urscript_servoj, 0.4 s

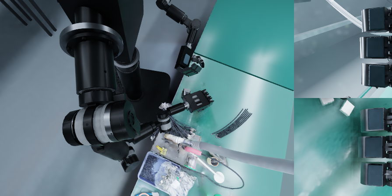R joints 101 -65 -123 -68 57 -12 -40, 443 -119 15, -8 -7 -99, -99 8 7, 25, tips -111 -68 128, -98 -98 125, -74 -116 126, -52 -135 119. L joints -85 -66 -86 81 -86 -74 48, 448 60 154, 78 -36 52, -49 -86 15, 24, tips -112 70 128, -97 97 125, -74 117 125, -50 134 117. Torso joints 42. Base. Camera 196 -453 920, -6 31 -95, 98 19 0
servoj([1.7661, -1.1336, -2.1421, -1.1836, 0.9930, -0.2075, -0.6985]) # right
rq_move(199) # right
set_thumb([-0.111, -0.068, 0.128]) # right
set_index([-0.098, -0.098, 0.125]) # right
set_middle([-0.074, -0.116, 0.126]) # right
set_ring([-0.052, -0.135, 0.119]) # right
servoj([-1.4868, -1.1485, -1.5021, 1.4093, -1.5053, -1.2851, 0.8400]) # left
rq_move(202) # left
set_thumb([-0.112, 0.070, 0.128]) # left
set_index([-0.097, 0.097, 0.125]) # left
set_middle([-0.074, 0.117, 0.125]) # left
set_ring([-0.050, 0.134, 0.117]) # left
set_torso([0.042])
set_base([0.000, 0.000, 0.0000])

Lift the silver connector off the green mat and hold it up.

servoj([1.7684, -1.1424, -2.1580, -1.1567, 0.9797, -0.2577, -0.6957]) # right
rq_move(201) # right
set_thumb([-0.111, -0.069, 0.128]) # right
set_middle([-0.074, -0.117, 0.126]) # right
rq_move(204) # left
set_thumb([-0.112, 0.070, 0.127]) # left
set_base([0.000, 0.000, -0.0006])
